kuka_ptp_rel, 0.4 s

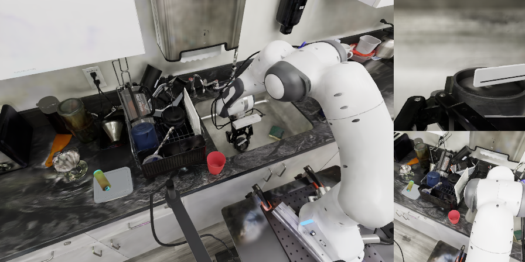R joints 15 51 -9 -105 10 124 -2, 467 45 -104, -51 -5 -86, -2 100 -5, 78. Camera -45 490 810, 59 -22 -78, -35 -94 0

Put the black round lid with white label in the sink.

PTP_REL {A1 -0.04, A2 0.24, A3 -0.05, A4 0.39, A5 0.24, A6 -0.43, A7 -0.52}
GRIP(38.0)
